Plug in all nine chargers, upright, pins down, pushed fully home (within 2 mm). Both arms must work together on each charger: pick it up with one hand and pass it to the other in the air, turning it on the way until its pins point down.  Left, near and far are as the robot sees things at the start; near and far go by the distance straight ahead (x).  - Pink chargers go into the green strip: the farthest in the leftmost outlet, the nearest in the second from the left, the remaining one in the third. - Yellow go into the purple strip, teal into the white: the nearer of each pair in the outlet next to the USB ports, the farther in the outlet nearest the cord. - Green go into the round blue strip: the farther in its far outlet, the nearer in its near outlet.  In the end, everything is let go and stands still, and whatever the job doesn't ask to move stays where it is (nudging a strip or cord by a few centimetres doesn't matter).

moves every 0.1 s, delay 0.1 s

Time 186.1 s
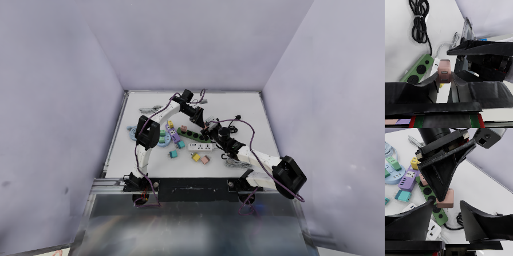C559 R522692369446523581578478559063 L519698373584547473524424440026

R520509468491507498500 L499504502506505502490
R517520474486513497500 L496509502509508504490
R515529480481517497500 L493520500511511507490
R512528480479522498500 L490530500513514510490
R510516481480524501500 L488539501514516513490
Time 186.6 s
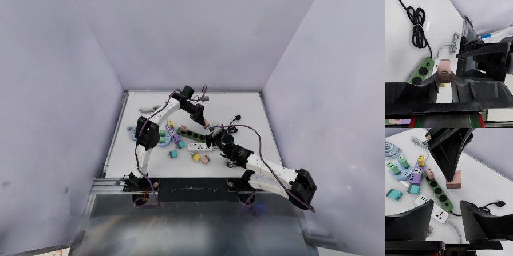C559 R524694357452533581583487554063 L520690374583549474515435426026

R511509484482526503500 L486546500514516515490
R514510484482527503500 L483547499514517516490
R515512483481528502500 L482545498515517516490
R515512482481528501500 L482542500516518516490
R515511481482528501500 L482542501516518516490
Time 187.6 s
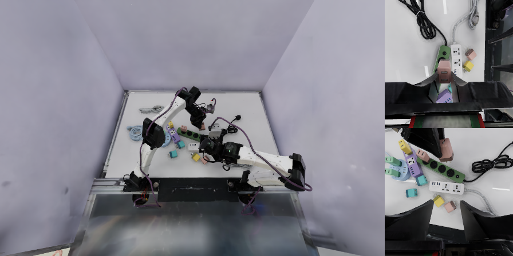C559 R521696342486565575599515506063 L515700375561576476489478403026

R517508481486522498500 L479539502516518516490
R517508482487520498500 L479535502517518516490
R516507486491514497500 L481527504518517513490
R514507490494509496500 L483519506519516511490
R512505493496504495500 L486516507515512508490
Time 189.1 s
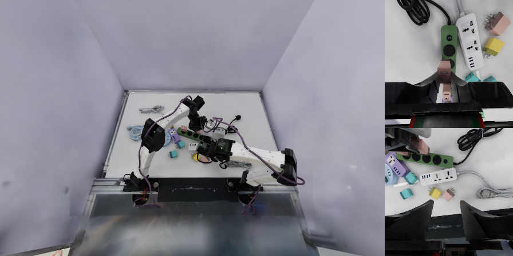C559 R525698335502576565597513482063 L510714376542590487465502406026

L492510499500501504490
L494506500
L496505499
L498503500
hold
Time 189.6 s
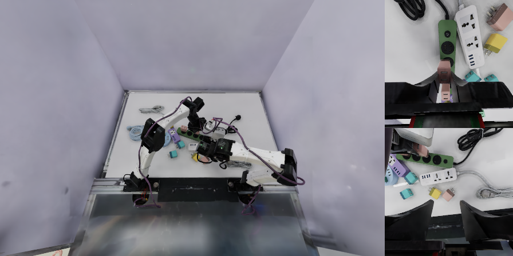C559 R525698335502576565597513482063 L508716376539591487463502407026

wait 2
L500503499
L500505498499500501490
L500507498
L500509499498500502490
L499511499498500502490
L500512500497500502490
L500514499497500502490
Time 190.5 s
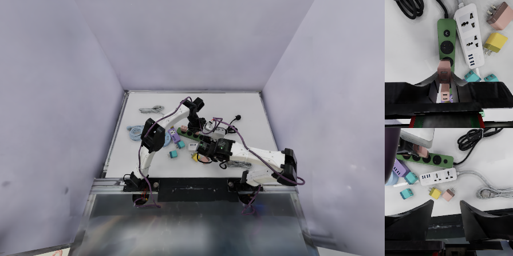C559 R525698336502576565597513482063 L507717376538591486463501407026

L500517499496500503490
L500519499496500503490
L499521498496500503490
L499523499495500504490
L499524498495500504490
L499526498495500504490
L499525498495500504490
L499521498496500503490
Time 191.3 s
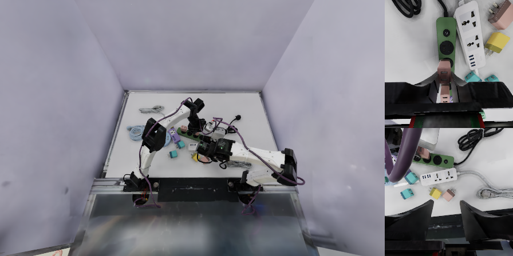C559 R525698336502576565597513482063 L507719376537592485463500407026

L499521498495500503490
L499520498496500503490
L498520497495500503490
L499518497496500503490
L499518497496499503490
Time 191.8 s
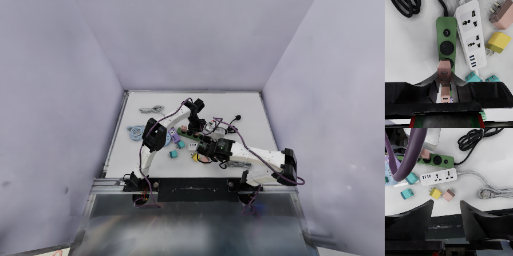C559 R525698336502576565597513482063 L508720376537592485463499407026

L499516497496500503490
L500500500500500500490
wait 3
L499505499
L499509499499500501490
L498513498
L497514497
L497517497498500502490
L496520496497500503490
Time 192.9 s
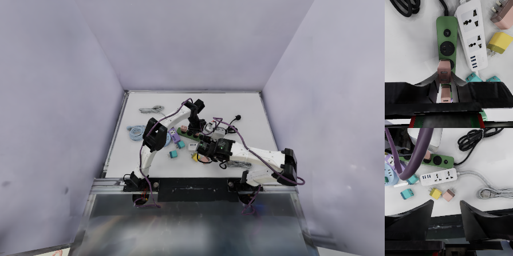C559 R525698336502576565597513482063 L508721376537592484463499407026

L495523495496500504490
L494524494495500505490
L493526493495500505490
L492529492494500506490
L492530492493500506490
L491533491493500507490
L490535490492500507490
L491535490492500507490
L490538489492500508490
L489540488491500509490
L489541488491500509490
L489540488491500509490
L489540489492500508490
L489540489492500508490
L489540489492500508490
L489540488491500509490
L488540488491500509490
L488540488491500509490
L489540489492500508490
L489540489492500508490
L489540489492500508490
L488540488491500509490
L492526492494500506490
L496512496497500503490
L500498500500500500490
L500498501
R501505500496505501500
R501509501493510502500
R501515499488515504500 L501499500500500500527
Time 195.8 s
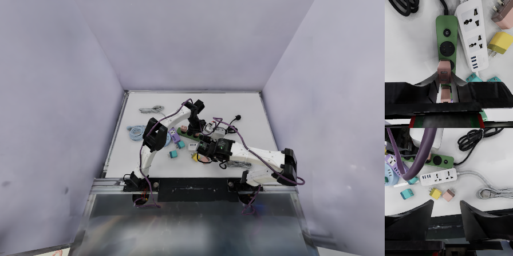C559 R525699336504576565597512480063 L508722376537592484463499407026

R501519498483520507500 L501499500500500500527
R499518495481523509500 L500493500500500500525
R497517493479524511500 L500486501
R496518492479524511500 L501473501
R496518491478524511500 L501462501
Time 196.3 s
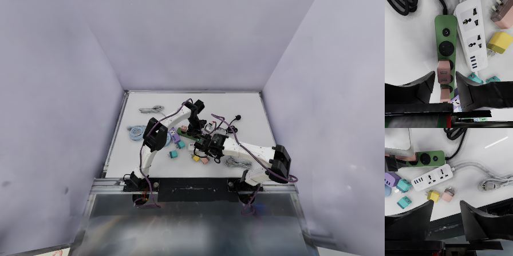C559 R526707337514586549589511456063 L508721376536592484463498407052

R496516491480523510500 L497455500
R495513490481521510500 L491453498
R494510490483519510500 L487455496
R494509491484518509500 L479458493499499502500
R495510491484517508500 L471461492500497501500
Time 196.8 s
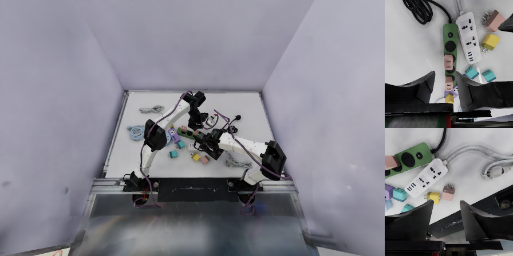C559 R526713337516594530576508435063 L509703377539591487462503407052

R495511491484517507500 L464461493501496500500
R495516492487514507500 L464453488505499497500
R495521493489512506500 L466444480508502495500
R495527493491510506500 L469444472509505494500
R497522493492508504500 L475449466512506491500
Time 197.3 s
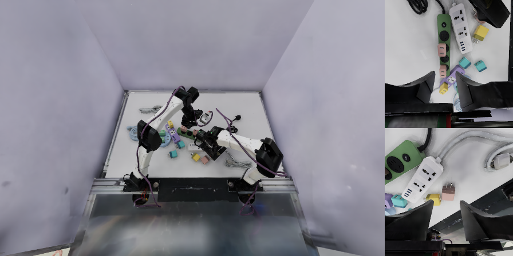C559 R526720336515597518567504426063 L498692373539591488463504407052

R496513494494506504500 L480459463514507489500
R495504496495505504500 L485467466515506488500
R497502495495504504500 L495467472518506485500
R498502494495504503500 L501469478518506485500
R499502494495504503500 L503474480516505486500
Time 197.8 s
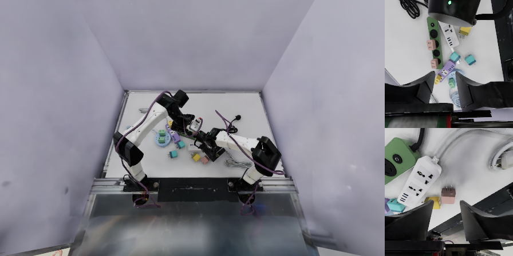C559 R525723336513598516565503424063 L489682358546589497458519411052

R500502495496504502500 L504477485514504487500
R501502495497503501500 L503480489512503489500
R501501497 L503482491511503490500
L503484492509502491500
L503485492508502492500
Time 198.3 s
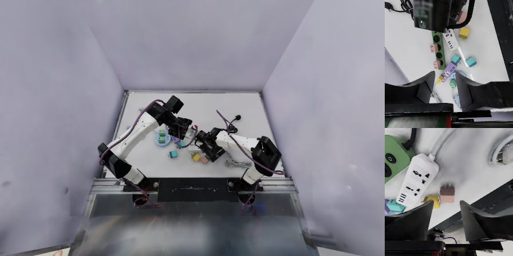C559 R525723334512599512562502422063 L488678353553585504456531416052

L502485493508502492500
L502485493508502492500
L501485492508501493500
L502486494507501493500
L503487497506501494500
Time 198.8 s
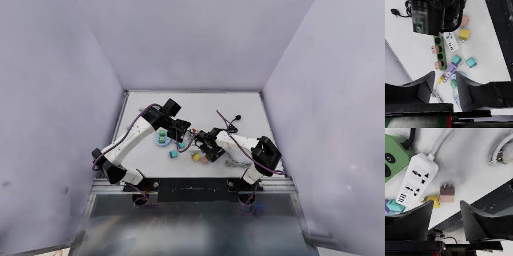C559 R525723334512599512562502422063 L488676349557582506456537418052

L502490501505500495500
L502492502504500496500
L502492501504500496500
L501492501504500496500
L501493501503500496500
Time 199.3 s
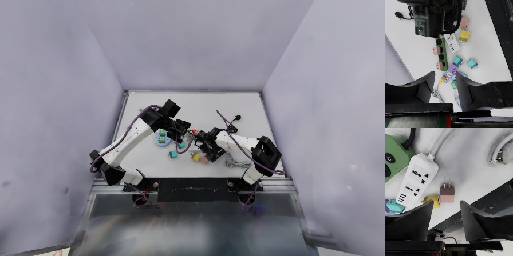C559 R525723334512599512562502422063 L489675349558581508456539419052

L501493500503500497500
L501496500
hold
hold
hold
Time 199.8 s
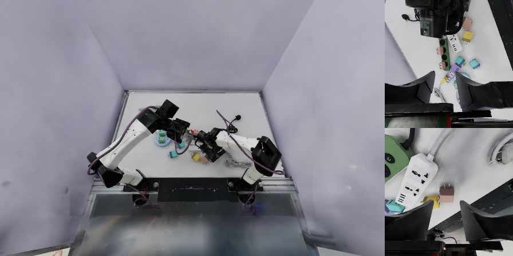C559 R525723334512599512562502422063 L489674349560579510457543420052

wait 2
R500507501
R500514501 L500500500
R499521501
R495524504
R493524506
R492522506
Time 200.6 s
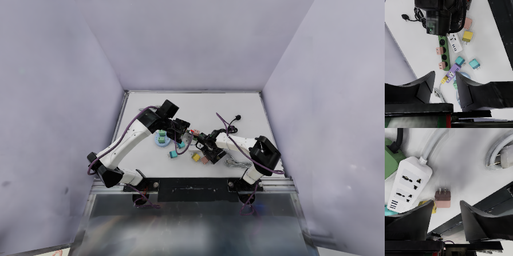C559 R527729333514598510562499422063 L489674349560579510457543420052

R492515506
R492509506
R492505506
R494504505
R495504504
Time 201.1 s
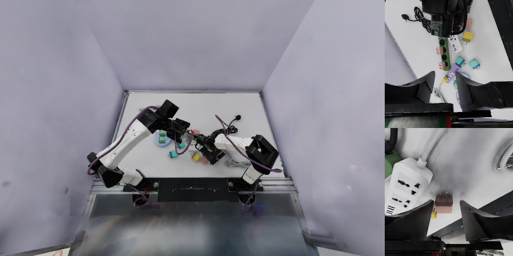C559 R526732334513599511562501422063 L489674349560579510457543420052

R496503503
R497502502500500500460
R498500501500500500460
R499499501500500500460
R499499501500500500460
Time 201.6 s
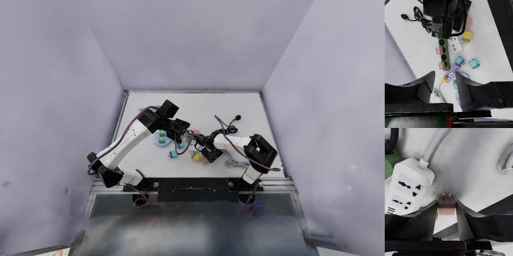C559 R525733334513599512562501422041 L489674349560579510457542420052

R499499501500500500460
R499499500500500500460
R499490500
R499482500
R499467501499500502490 L505503495503502499500
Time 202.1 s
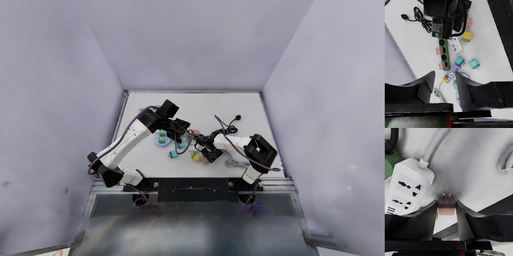C559 R525733334513598511562501422041 L489674349560579510457542420052

R499455501499500504490 L509507491506504498500
R501454499498500504490 L511509490508505498500
R500453498494499511490 L513513487513507497500
R498456496489498517490 L517511487518508495500
R496461496486497522490 L521514485522509494500
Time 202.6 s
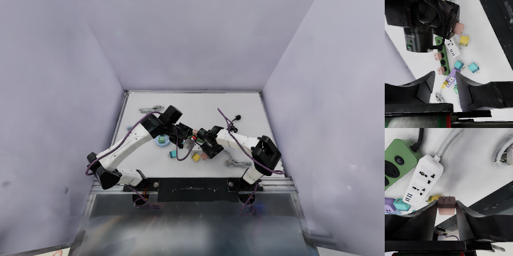C559 R525720338507599510560504420041 L493679342562578507450546427052

R491463496485495526490 L524513486524510493500
R486465495485493528490 L526511490525509492500
R484467494486492528490 L525509494525508491500
R485471493489493524490 L519503500521504492500
R485472492491493522490 L516500503519503492500
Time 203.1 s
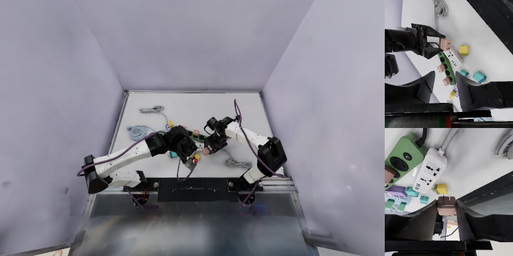C559 R524712340483598495558506419041 L502687331567573510441561448052

R485473492492494521490 L515497504517502492500
R486474495493495520490 L513500502516502493500
R487476496494495518490 L510500501514502494500
R488478496494495516490 L508499502513501494500
R489480496494496515490 L506497504512500494500
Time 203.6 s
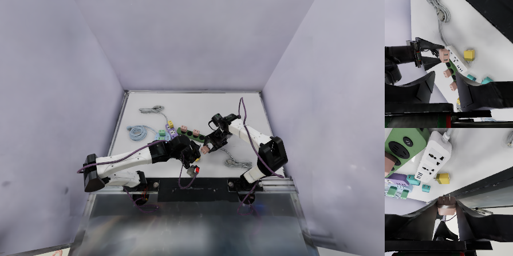C559 R522707340468594488560510420041 L507690329571569514440569460052

R490482496494497514490 L506497503511500494500
R491482496495497513490 L505498503510500495500
R490482496495497513490 L505498502510500495500
R490483496496497512490 L503498503509499496500
R491485496497497510490 L501497505507498496500
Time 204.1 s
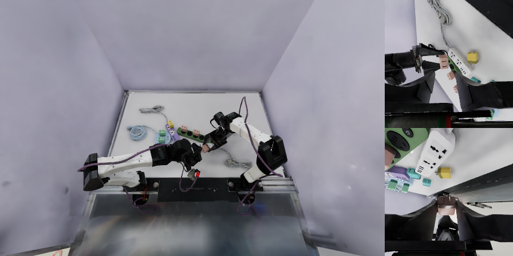C559 R522705341461591483559511420041 L510691327573566515441573467052

R492486496498498509490 L499496507506497496500
R493487496498498508490 L498497508505497497500
R493487497498498507490 L497498507505497497500
R493487497498498507490 L497498507505497497500
R494489497499499506490 L497498505504497498500
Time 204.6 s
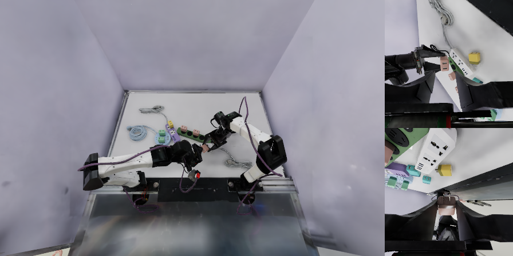C559 R521703340458589482560512421041 L510691328574565517442575469052

R496493497499499505490 L499496504503498498500
R498496498 L500496503
R499498498
hold
L500502499
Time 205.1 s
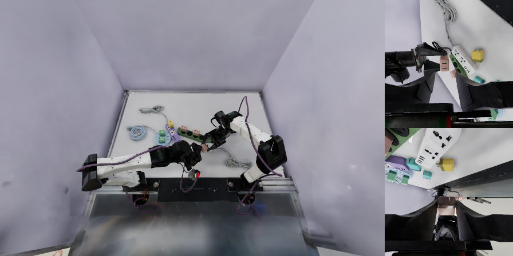C559 R519701340454587480560514421041 L510689329575562521444577470052

L500502499
L500502499
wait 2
R500500500 L504505505
L509508511500499500500
L509508510
L511512512
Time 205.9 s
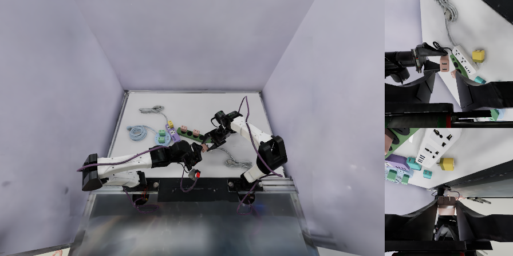C559 R519701340454587481560515421041 L511690330575562521444578470052

L510512511
L511512512
L509510508
L508509506
L508508505
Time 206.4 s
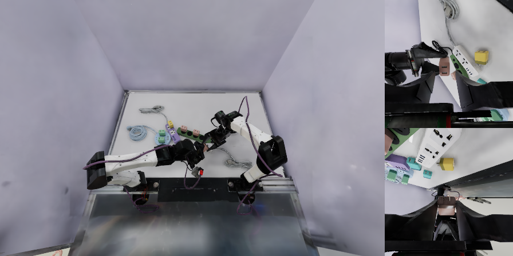C559 R519701340454587481560515421041 L514693333575562522444578470052

L508510507
L508512507
L508512507
L506510506
L505508504
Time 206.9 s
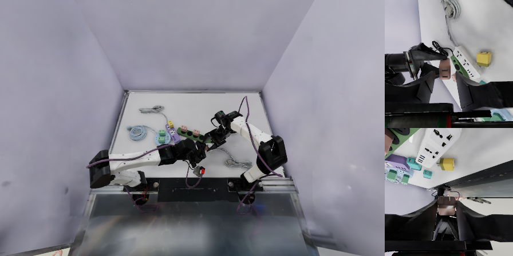C559 R519701340454587481560515422041 L516695335575562522445578471052

L503506503
L502506502
L502506501
L502506501
L501506501
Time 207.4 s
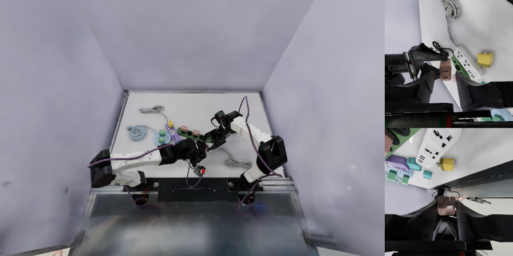C559 R520701340454587481560515422041 L516695335575562522445578470052

L501504501
hold
hold
hold
hold
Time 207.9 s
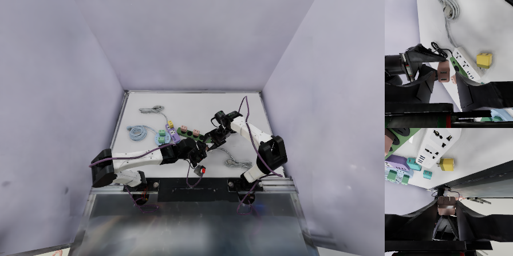C559 R520701340454587481560515422041 L517696336575562521444577470052

hold
L500500500500499500460
L500500500500499500460
L500500500500499500460
L499500500500499500475
L499500500500499500475
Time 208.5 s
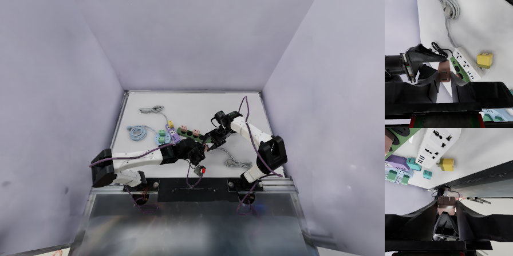C559 R520701340454587481560514421041 L517696336575562521444578470026

L499500500500499500475
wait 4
R500500500499500500523
R500500500499500500523
R500500500500500500522
hold
L501498500
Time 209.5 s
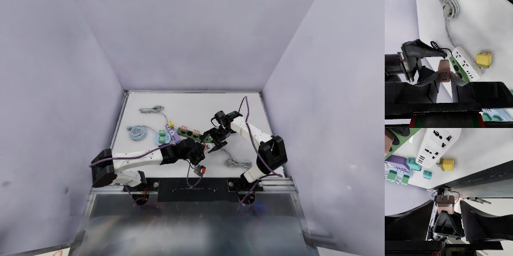C559 R520701340454587481560514421063 L516697336575563522444577469026

L501498500
L501498500
R505490503 L502498499
R510480505 L502498498
R519470507503496499500 L499498505497499501490
R526463510507491500500 L496498511494497503490
R527474504510484498500 L492497521488493506490
R526487498511479497500 L490495529484490507490
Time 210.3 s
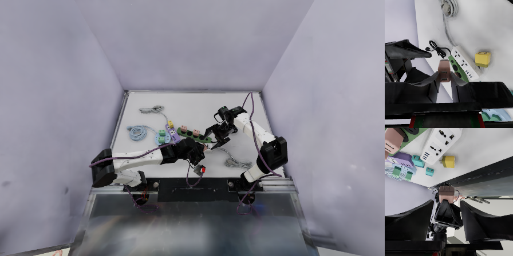C559 R524692343454587484563519424063 L515698338572565522443575465026

R524499493512476495500 L488494534480489508490
R523502496514475496500 L485498531477489510490
R522502499516474496500 L483502529475489512490
R521501500518474497500 L481504526474489512490
R521500500518474497500 L480505523473488512490
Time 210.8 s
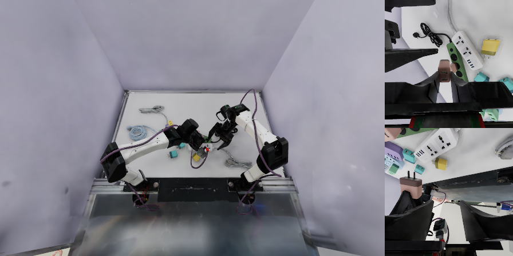C559 R531694340463591483582523447063 L511694356562576520446560441026

R521499500519474497500 L478505522472488512490
R522499499519474497500 L477504521472488512490
R522499498519473497500 L477503521472488512490
R522501498519473497500 L475503519471488512490
R521503498519473497500 L475503517470487512490
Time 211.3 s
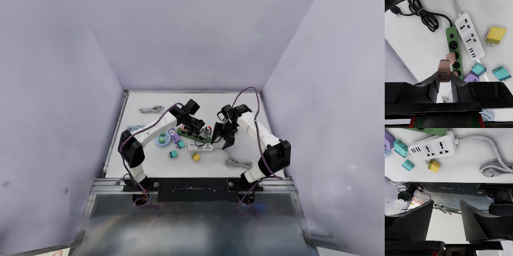C559 R537695339469595489593527475063 L506694372549587510453536419026

R521504499518473497500 L475506513470488512490
R520503501519473497500 L474509509470488511490
R519503502520473497500 L478517497475492509490
R519503503520473497500 L481522488479494507490
R518503503520473497500 L486523479484498505490
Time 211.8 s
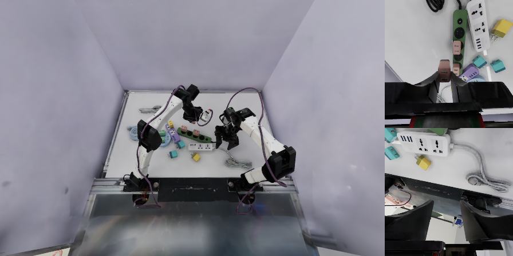C559 R544697337474597497596526507063 L500698384539592497463512408026

R517503505519474497500 L492521481488499502490
R515503506518476497500 L495524484491500501490
R514502506516478498500 L498521489494500499490
R509501507513484498500 L501515493497500497490
R506499507510489499500 L502509495498500496490
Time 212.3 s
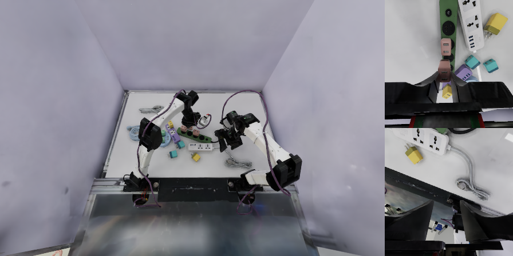C559 R549698336476597504592521533063 L498710380533594488463501407026

R503499508508493499500 L502503495499500496490
R502499507507496500500 L502495495499500495490
R502499507506497500500 L502494494499500496490
R502498506506497500500 L501493493498500496490
R501497506505498500500 L500495492498500496490
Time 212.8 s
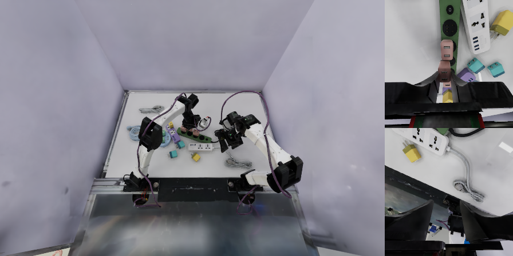C559 R549698337476597507590520538063 L498715381534594489463502407026

R500498504503498500500 L500496492498500496490
R500499503 L500496491498500496490
L500493492498500496490
L500493492497500497490
L500493492497500497490
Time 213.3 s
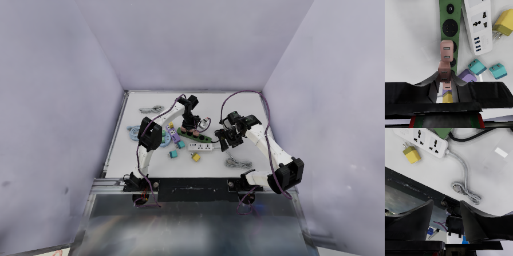C559 R550698338476597510590518541063 L498717381534593490464503407026

L500493492497500497490
L500493492497500497490
L500493492497500497490
L500493492497500497490
L500493493497500498490
L499493496
L498494498
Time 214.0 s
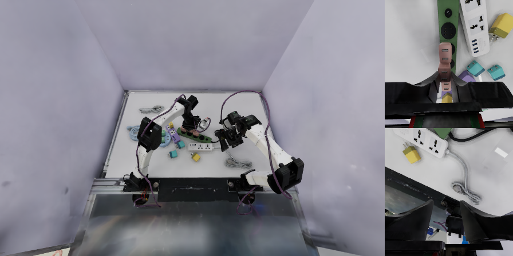C559 R550698338476597509590518541063 L499716380536592488463502407026

L499494499
L499495499
L499497500
L500498501
L500499502
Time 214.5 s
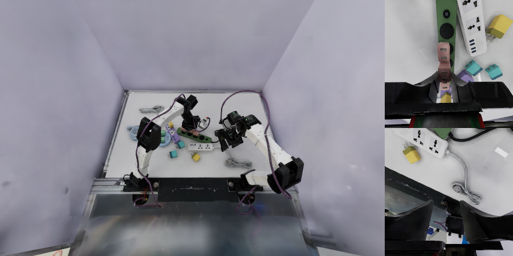C559 R550698338476597509590518541063 L498715379537592487464501407026

L501499503
L501499503
L501499503
L500500502
hold
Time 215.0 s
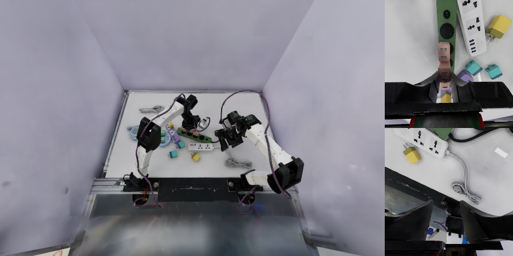C559 R550698338476597510589518541063 L498715379537592487464502407026

hold
hold
hold
hold
hold
hold
hold
L499501501
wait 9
L499501500
L498501501
L498501501
hold
hold
hold
hold
L502501499
L503501498
L502501498
L502501498
L502501497
L502501497
L502501497
L502501497
L501501497
L500501498
hold
hold
hold
hold
hold
L500503499
L500506499499500501490
L499508499498500501490
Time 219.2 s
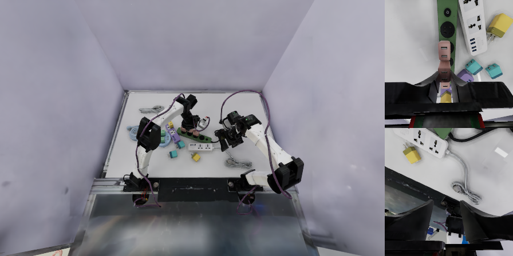C559 R550698338476597509590518541063 L498715379537592487464501407026

L500509500
L500511500497500502490
L500514500497500502490
L500516500496500502490
L500518500496500502490
L500520500496500503490
L500521500496500503490
L500522500495500503490
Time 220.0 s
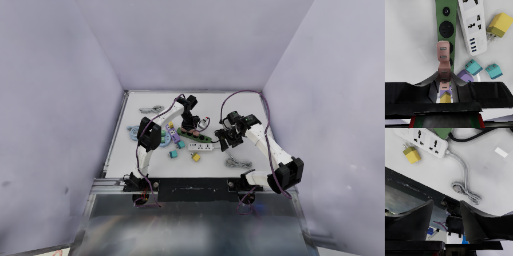C559 R550698338476597509590518541063 L498717379536592486464500407026

L500522500495500503490
L500522499495500503490
L499522498495500503490
L499518498496500503490
L499517498496500503490
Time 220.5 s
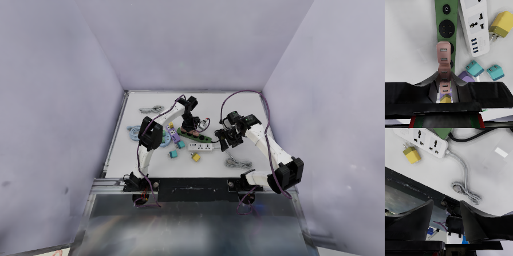C559 R550698338476597509590518541063 L498719379535593485464499407026

L499518498496500503490
L499517498496500503490
L499517498496500503490
L499517498496500503490
L499517498496500502490
L500500500500500500490
hold
L500500500
hold
L500504500
L499508499
L499512499499500501490
L498512498
L497515497497500502490
L497519496496500503490
L496523495496500504490
L495526494495500504490
L494530492494500505490
L493532491493500505490
L493533491493500506490
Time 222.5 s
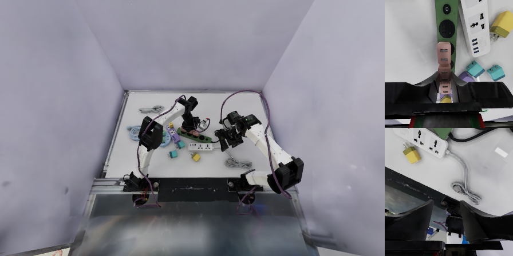C559 R550698338476597509590518541063 L498721379535593485464498407026

L500500500500500500490
hold
L500500500
hold
L500500500500500500527
L500500500500500500527
L500493500500500500525
L499485500
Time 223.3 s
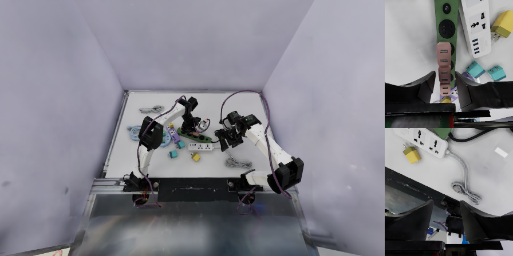C559 R550698338476597509590518541063 L498721379535593485464498407052

L499475500
L500466501
L496458499500498500500
L490455495499497500500
L487462492498496501500
